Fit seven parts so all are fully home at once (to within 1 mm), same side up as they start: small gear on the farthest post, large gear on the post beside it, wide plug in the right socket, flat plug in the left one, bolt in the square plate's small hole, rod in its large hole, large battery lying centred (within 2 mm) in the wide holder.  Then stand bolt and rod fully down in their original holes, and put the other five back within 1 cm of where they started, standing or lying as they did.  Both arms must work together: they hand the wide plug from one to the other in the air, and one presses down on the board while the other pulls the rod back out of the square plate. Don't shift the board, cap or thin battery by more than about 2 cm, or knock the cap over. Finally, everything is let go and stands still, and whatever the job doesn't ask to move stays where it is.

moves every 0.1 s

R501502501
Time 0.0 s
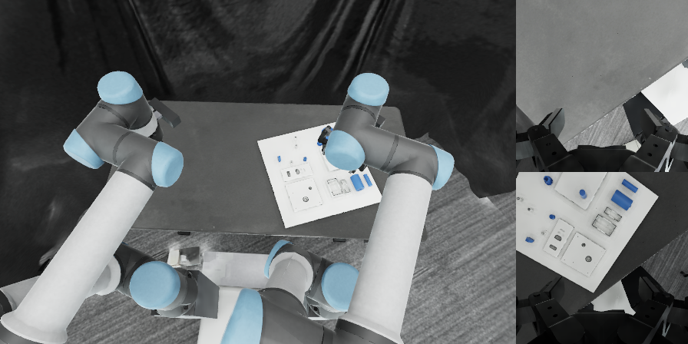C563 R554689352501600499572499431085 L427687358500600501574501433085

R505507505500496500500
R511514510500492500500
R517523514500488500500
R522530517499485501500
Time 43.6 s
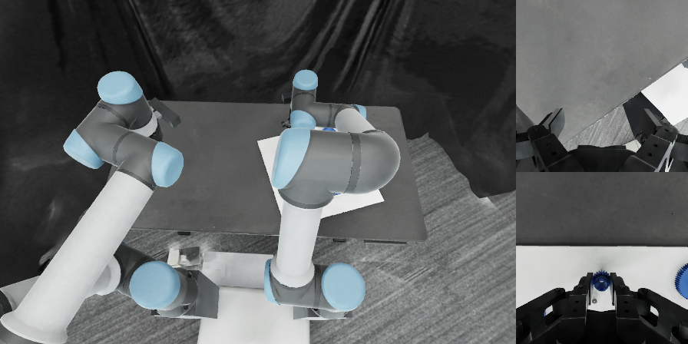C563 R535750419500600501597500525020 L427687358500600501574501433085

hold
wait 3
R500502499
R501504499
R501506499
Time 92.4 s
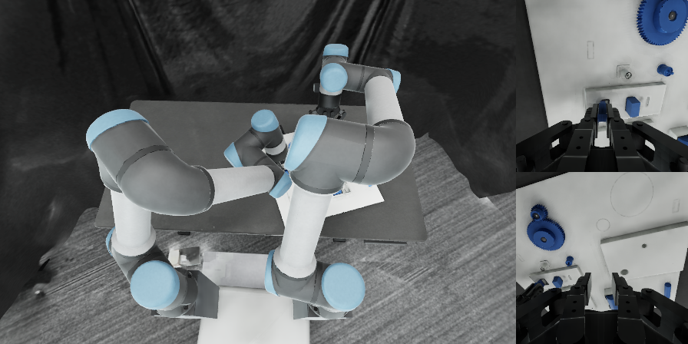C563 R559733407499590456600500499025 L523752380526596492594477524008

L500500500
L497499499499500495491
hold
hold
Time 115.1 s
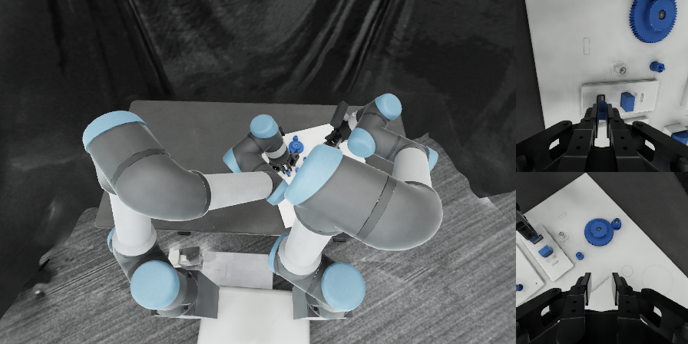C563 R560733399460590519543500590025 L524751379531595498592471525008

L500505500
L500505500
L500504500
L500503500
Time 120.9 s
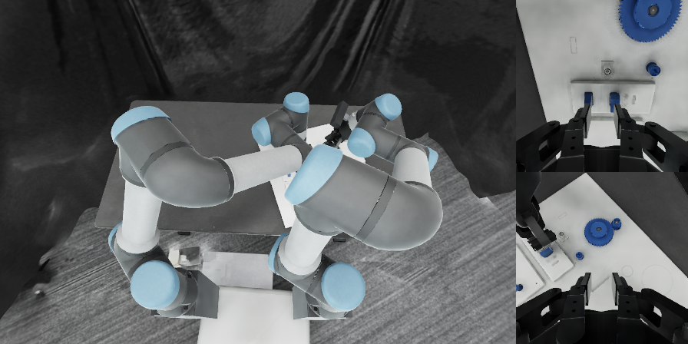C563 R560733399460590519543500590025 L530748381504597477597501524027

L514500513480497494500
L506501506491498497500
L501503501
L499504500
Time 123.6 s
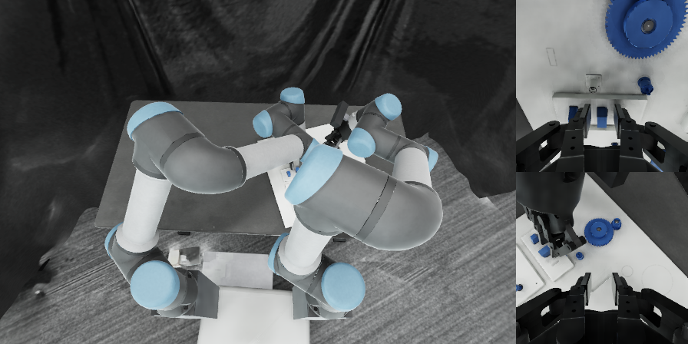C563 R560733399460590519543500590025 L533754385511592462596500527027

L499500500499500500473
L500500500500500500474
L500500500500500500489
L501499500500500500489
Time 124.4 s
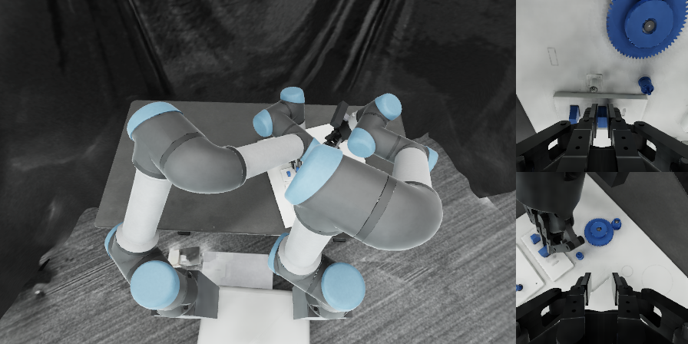C563 R560733399460590519543500590025 L533754385510592461596501527011

L501492501
L501487501
L502482501
L502485501
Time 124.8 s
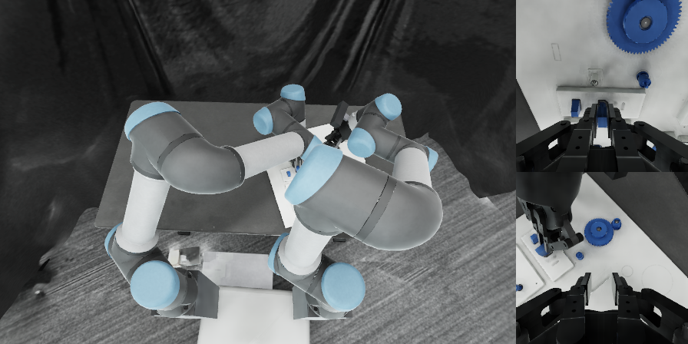C563 R560733399460590519543500590025 L533750385510591461596501527011

L501489501
L501493500
L501493500
L501495501
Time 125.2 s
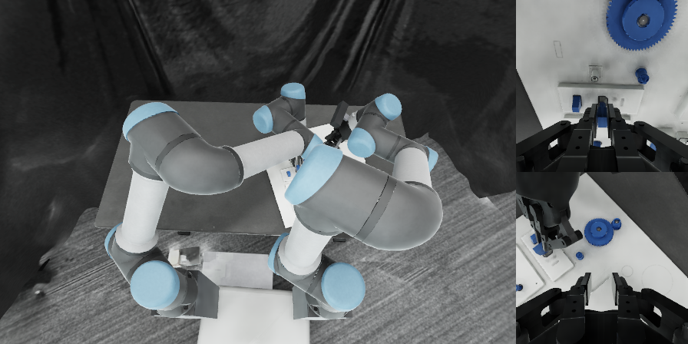C563 R560733399460590519543500590025 L533749385510591461596501527011

L501495501
L501495501
L501497500
hold
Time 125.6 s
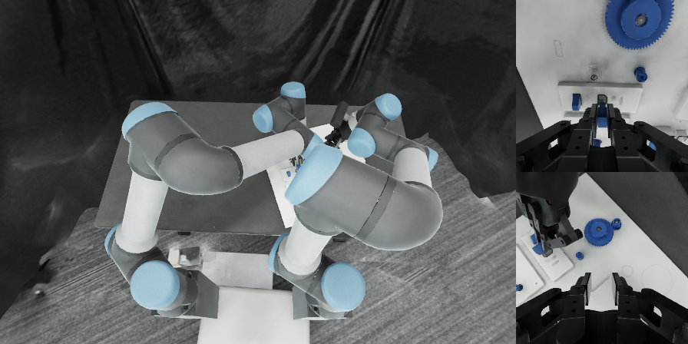C563 R560733399460590519543500590025 L533748385510592461596500527011

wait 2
L502499501500498500490
L505498505501494500490
L510497510502487500490
L514496515502481501490
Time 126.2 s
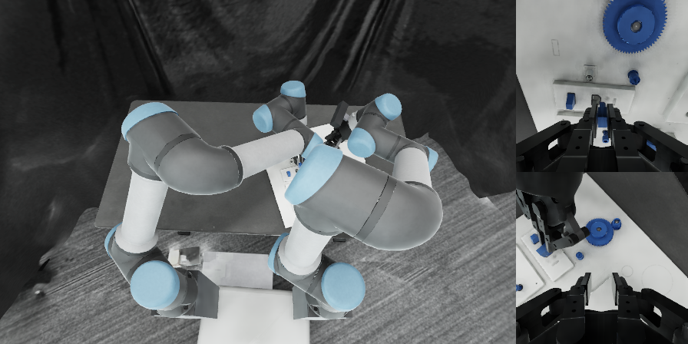C563 R560733399460590519543500590025 L536747387514592464593500536011

L518495519502475501490
L520494521501472501490
L521494523501470500490
L520493523500470499490
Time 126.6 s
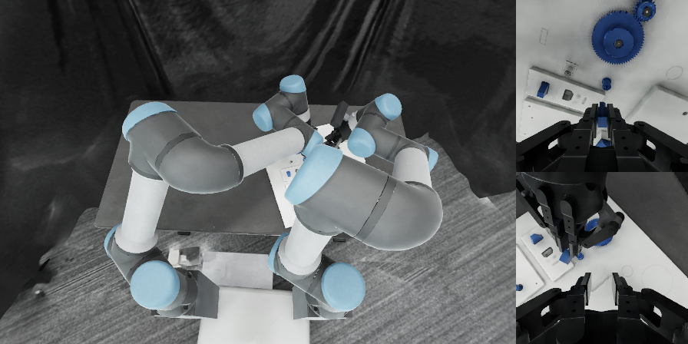C563 R560733399460590519543500590025 L543743395525593473575499566011

L519493522499471499490
L517493520498473498490
L515494518497477498490
L511496514498482498490
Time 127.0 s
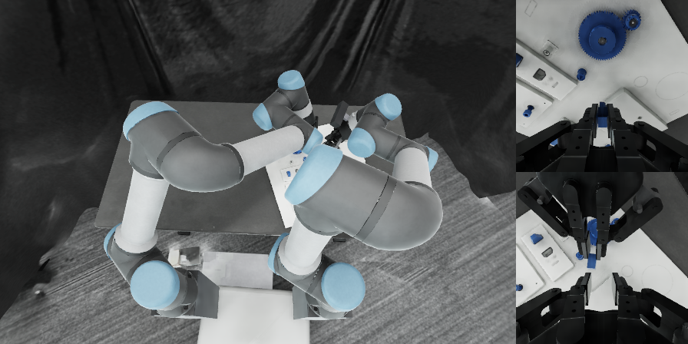C563 R560733399460590519543500590025 L549739402535592481550499586011

L506500509498488500490
L502503504499494500490
L500505501
L499505500
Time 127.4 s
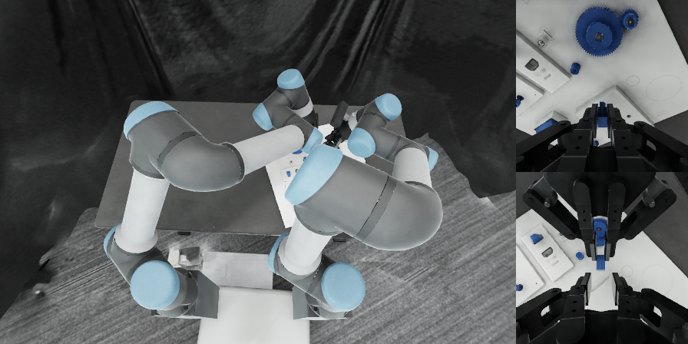C563 R560733399460590519543500590025 L551738403538591483544499590011

L498505501
L498505501
L499504500
L499503500
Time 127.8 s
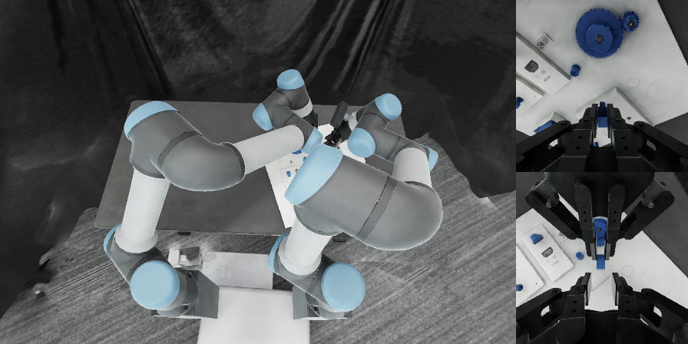C563 R560733399460590519543500590025 L550739403537591483543499590011

hold
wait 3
L503495499
L505489498
L504490498
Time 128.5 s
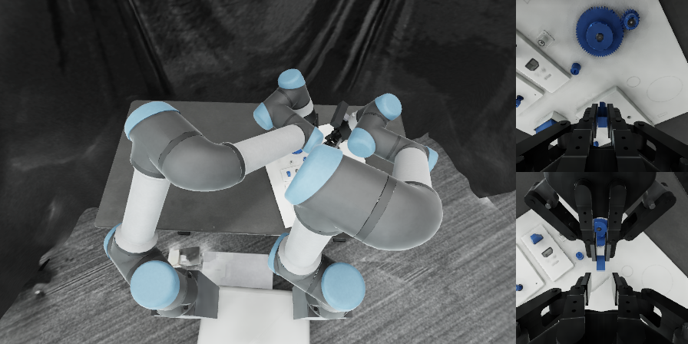C563 R560733399460590519543500590025 L551738403537591482543500590011

L505487498
L506485498
L507481497
L506483498
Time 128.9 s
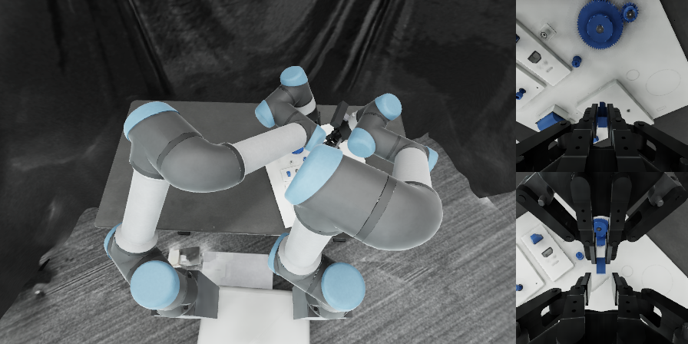C563 R560733399460590519543500590025 L552735402537591482543500590011

L505487498
L504491499
L502493499
L502493500
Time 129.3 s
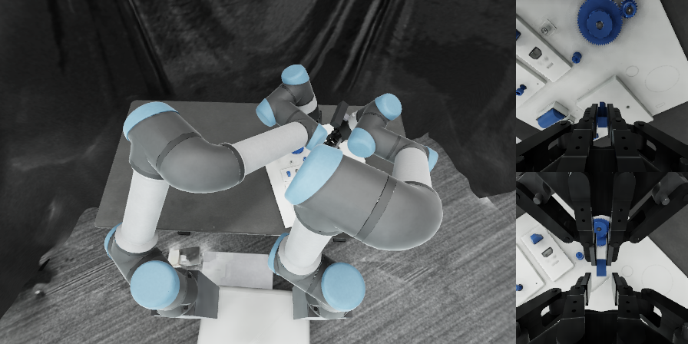C563 R560733399460590519543500590025 L553734402537591482543500590011

L502494500
L501496500
L500498499
hold
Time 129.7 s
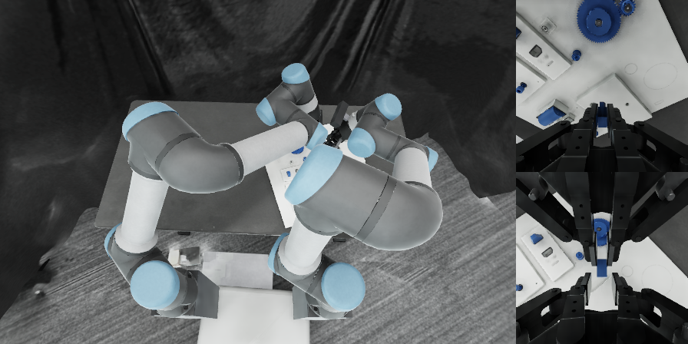C563 R560733399460590519543500590025 L553732402537591482543500590011

hold
hold
R500500500500500500475
R500500500500500500475
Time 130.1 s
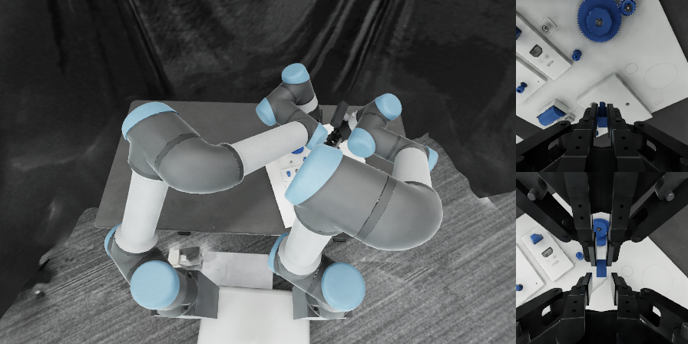C563 R560733399460590519543500590017 L553732402537591482543500590011

R500500500500500500477
R500500500500500500490
R500500500500500500490
R500500500500500500490
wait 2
L500500500500500499516
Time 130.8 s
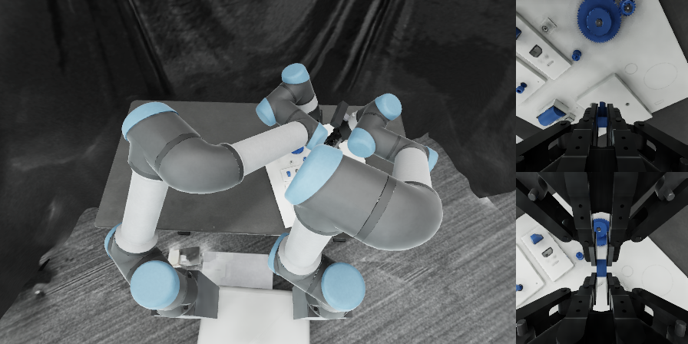C563 R560733399460590519543500590011 L553732402537591483543500590011

L500500500500500499516
L500499500500500500516
L500499501500500500508
L498495502
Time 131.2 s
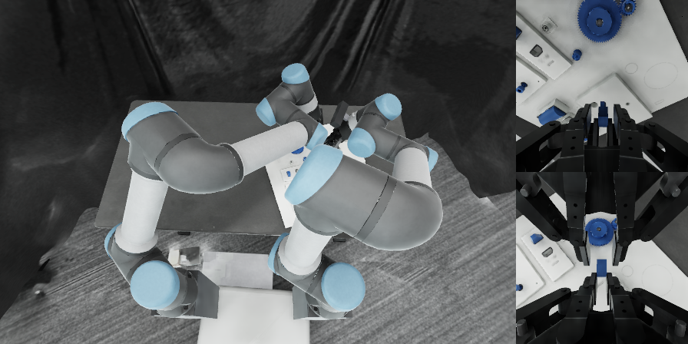C563 R560733399460590519543500590011 L553732402538591482544499590027

L497491502
L494487503
L494486504
L495490504
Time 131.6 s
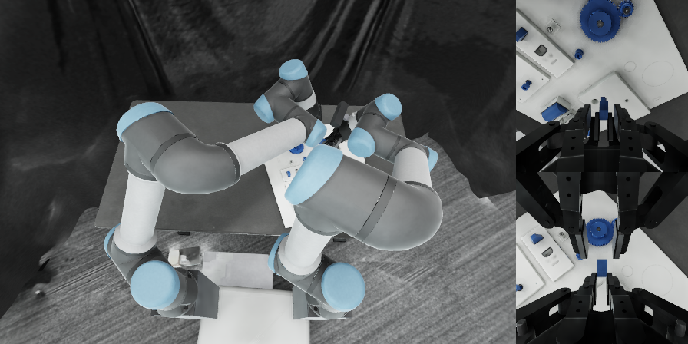C563 R560733399460590519543500590011 L552728403538591482544499590027

L498495503
L499499502
L499499502
L499499502
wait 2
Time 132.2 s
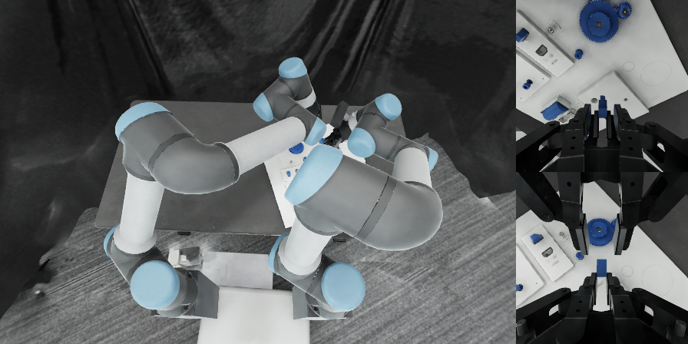C563 R560733399460590519543500590011 L551727403538591482544499590027

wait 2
L498503498501502501500
L494509492503507502500
L488517483507514505500
L481524475511520507500
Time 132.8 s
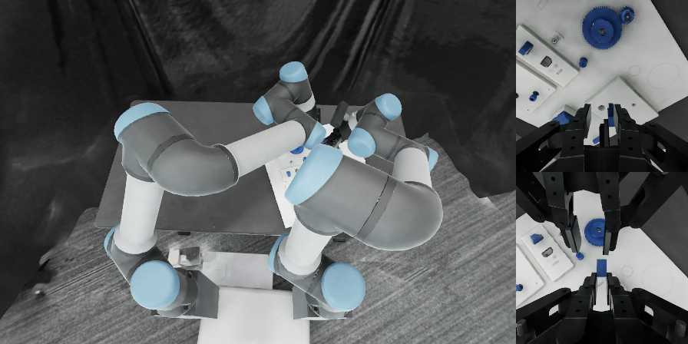C563 R560733399460590519543500590011 L548731400532593484553496585027

L475528470514526509500
L469530467514530509500
L466530467514533510500
L463528468513532511500
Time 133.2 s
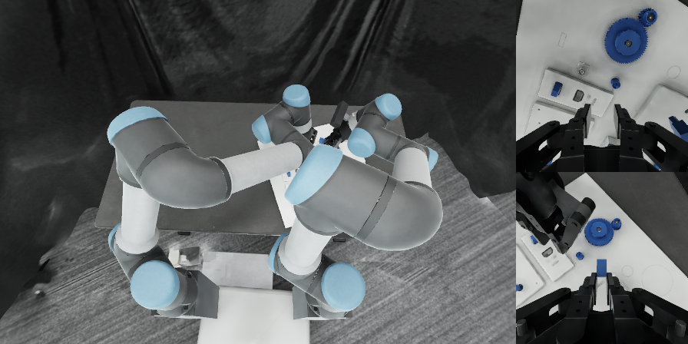C563 R560733399460590519543500590011 L539740390518598490578493563027

L464525471512531511500
L468520476510527510500
L475515482507522508500
L484509489504514505500
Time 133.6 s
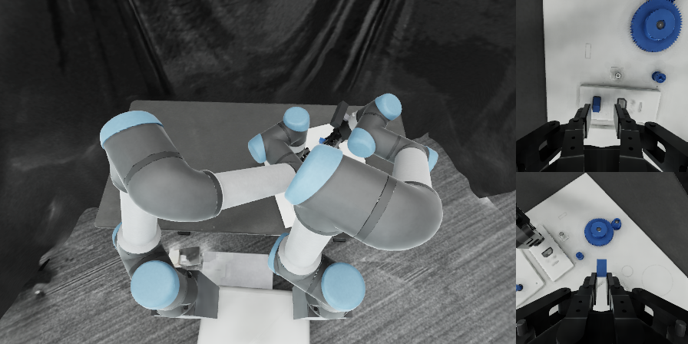C563 R560733399460590519543500590011 L527748380502600499595498531027

L493504494502506502500
L499501497
L501500498
hold
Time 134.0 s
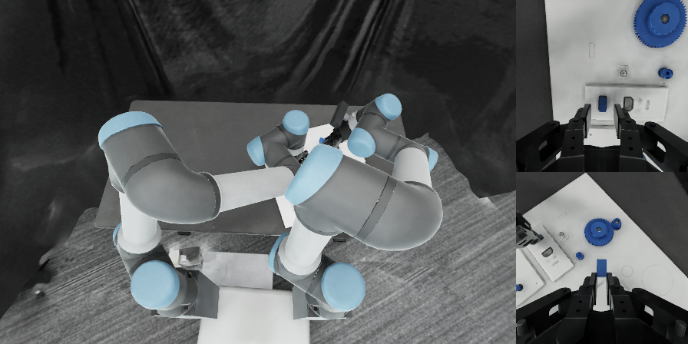C563 R560733399460590519543500590011 L525749379500600501596500526027

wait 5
L500505500
L500510500
L500511500
L500511500
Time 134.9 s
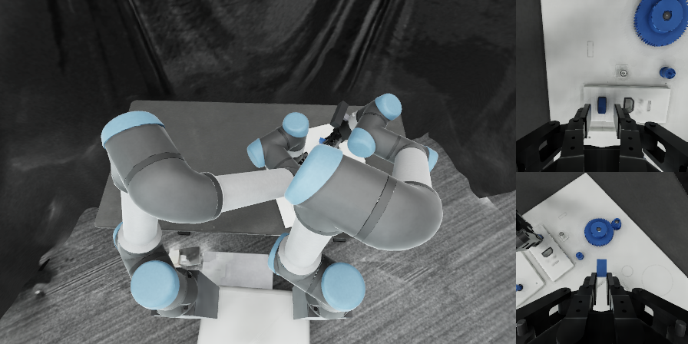C563 R560733399460590519543500590011 L526751379501600501597499526027

L500511500
L499513499
L499511499
L499507499
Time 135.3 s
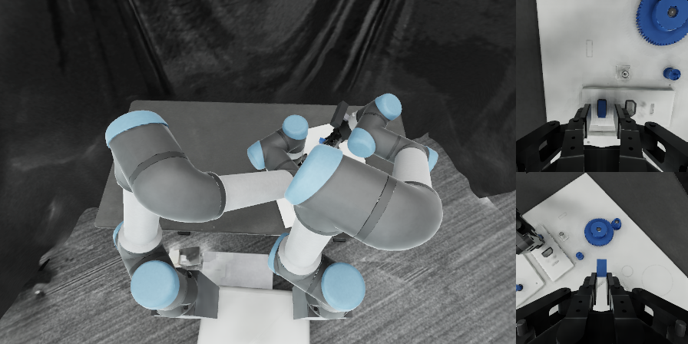C563 R560733399460590519543500590011 L526754379501600501597499526027

L499505500
L499504500
L499504500
L499503500
L499503500
L499502500
hold
